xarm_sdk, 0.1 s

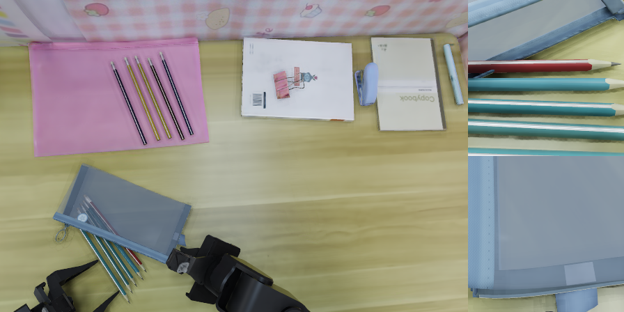R 336 9 14, 36 61 -70, 86 -50 0, 0. L 295 161 14, 45 -68 -57, -83 -55 0, 64. Camera 403 -47 624, 17 -7 -98, -6 -100 6
right.set_servo_cartesian([336.0, 8.8, 13.5, -180.0, -45.2, 59.9])
right.set_gripper_position(0)
left.set_servo_cartesian([295.4, 160.8, 13.8, 179.5, -54.9, -56.1])
left.set_gripper_position(547)

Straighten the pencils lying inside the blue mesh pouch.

right.set_servo_cartesian([336.2, 9.1, 15.9, -180.0, -45.4, 59.9])
left.set_servo_cartesian([307.4, 154.5, 14.6, 179.7, -55.5, -53.2])
left.set_gripper_position(563)
